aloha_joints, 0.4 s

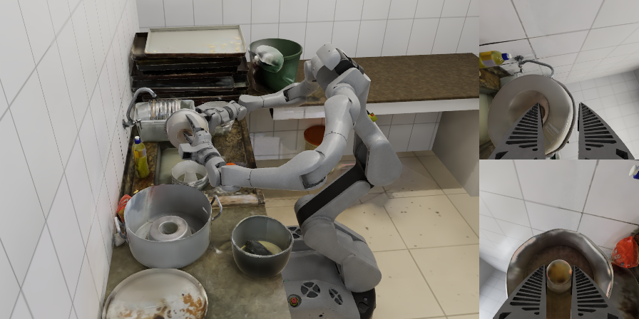R joints -54 -44 -9 -110 120 -26 11, 576 -54 301, 66 74 16, 28 -4 -96, 48. L joints -18 66 87 -96 -145 33 -33, 574 3 354, 34 -93 10, -20 3 98, 69. Camera 517 1574 1254, -8 -82 -56, -100 10 0
[-0.313, 1.157, 1.520, -1.669, -2.528, 0.571, -0.576, 0.58, -0.939, -0.768, -0.156, -1.914, 2.095, -0.457, 0.192, 0.40]

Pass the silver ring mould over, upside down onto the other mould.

[-0.311, 1.151, 1.520, -1.684, -2.534, 0.553, -0.562, 0.24, -0.940, -0.768, -0.156, -1.914, 2.095, -0.456, 0.192, 0.13]
